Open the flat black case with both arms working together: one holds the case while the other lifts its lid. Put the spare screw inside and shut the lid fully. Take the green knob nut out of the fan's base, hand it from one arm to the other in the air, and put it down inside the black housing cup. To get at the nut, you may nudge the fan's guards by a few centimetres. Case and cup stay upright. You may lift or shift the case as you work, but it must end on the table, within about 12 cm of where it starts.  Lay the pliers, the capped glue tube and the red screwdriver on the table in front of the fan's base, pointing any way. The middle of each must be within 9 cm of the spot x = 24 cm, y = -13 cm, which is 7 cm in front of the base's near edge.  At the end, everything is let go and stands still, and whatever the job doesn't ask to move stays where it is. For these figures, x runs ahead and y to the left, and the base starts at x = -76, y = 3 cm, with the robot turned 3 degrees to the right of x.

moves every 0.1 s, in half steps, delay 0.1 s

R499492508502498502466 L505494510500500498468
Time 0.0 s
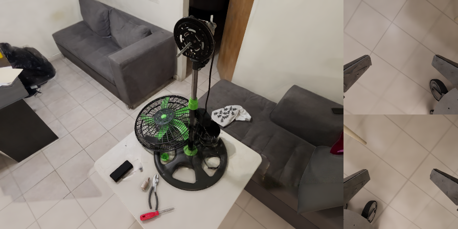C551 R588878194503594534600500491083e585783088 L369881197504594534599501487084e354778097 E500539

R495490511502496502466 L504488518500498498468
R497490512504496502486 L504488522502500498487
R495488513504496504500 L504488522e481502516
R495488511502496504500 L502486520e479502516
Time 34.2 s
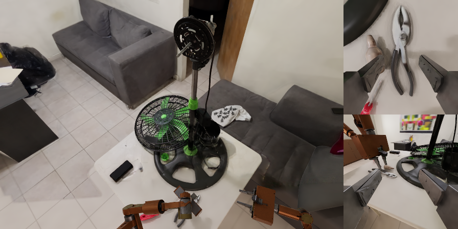C551 R580752318410521539540499592050e659775216 L519782317513599512568500426046e442759301 E500560

hold
hold
L486502497498504502500e492504499
L445504490497514506500e471520493
L397504478493526509500e444538486
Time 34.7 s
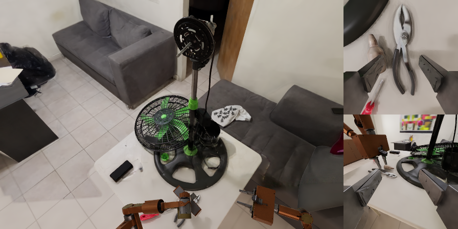C551 R580752318410521539540499592050e659775216 L514782316511599510564501423046e437762300 E500560

L356506470491536511500e421548478
L332504467491542513500e407552471
L324504466493542513500e404548468
L334502467495538511500e410542463
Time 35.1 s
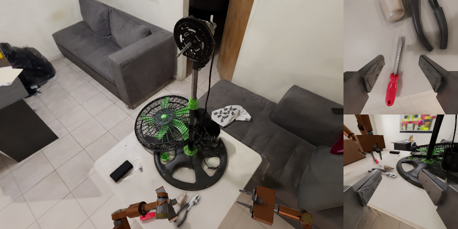C551 R580752318410521539540499592050e659775216 L480783309504600502537500407046e422770296 E500560

L364500472497530508500e426530467
L418500480499518506500e456516480
L467502493500506504500e481506494
L494500499
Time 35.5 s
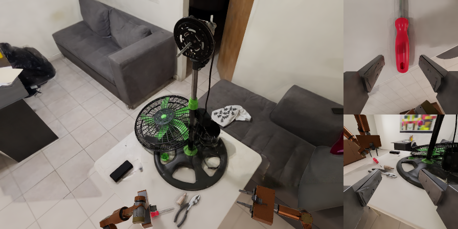C551 R580752318410521539540499592050e659775216 L460783304499600500523500403046e410775291 E500560

hold
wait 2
L504526500e481506492
L510574499e447516475
L504582500e443516469
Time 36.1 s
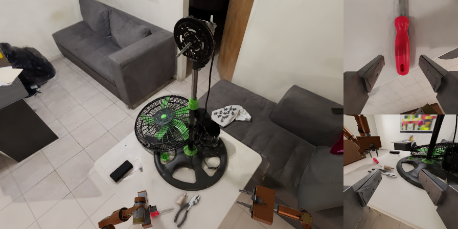C551 R580752318410521539540499592050e659775217 L462789305500600501523501403046e407776289 E500560

L498542500e470508483
L498510498
hold
hold
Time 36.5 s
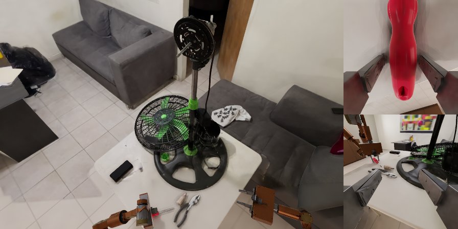C551 R580752318410521539540499592050e659775217 L461795305499600500523500403046e402778286 E500560

hold
L500500500500500500494
L500500500500500498494
L500500500500500500488
L500498500500500500488
L498500500500500500488
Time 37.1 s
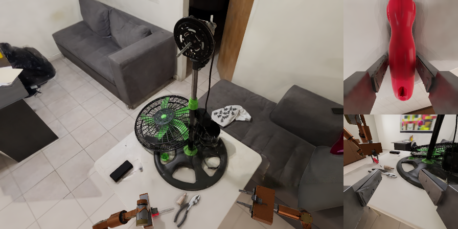C551 R580752318410521539540499592050e659775217 L462795305500600500523500403031e402778286 E500560

L500500500500500500488
L500500500500500500488
L500500500500500500494
L500500500500500500494
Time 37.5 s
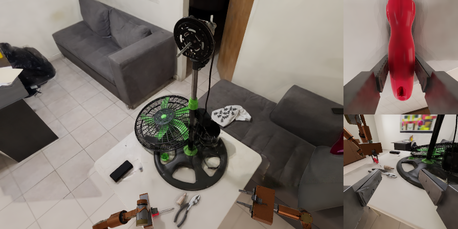C551 R580752318410521539540499592050e659775217 L462795305500600500523500403029e404777287 E500560

L512454501500500500494
L524408500500500500504
L520438500
L508484501
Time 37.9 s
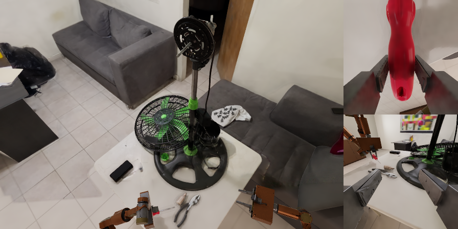C551 R580752319410521539539499592050e659775217 L465783305500600501522501403029e411776290 E500560

hold
hold
L510500501500498500500e504498504
L540500502498494498500e519490514
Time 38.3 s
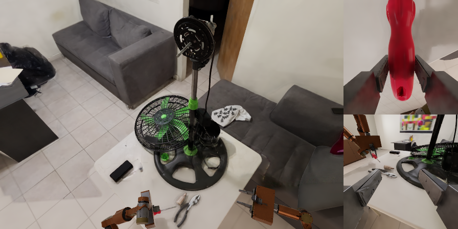C551 R580752318410521539540499592050e659775217 L465784305500600500524500403029e415774292 E500560

L576500500498488496500e537478528
L604498500498484498500e554466539
L622498498498480498500e567454546
L632498495498474498500e573444549
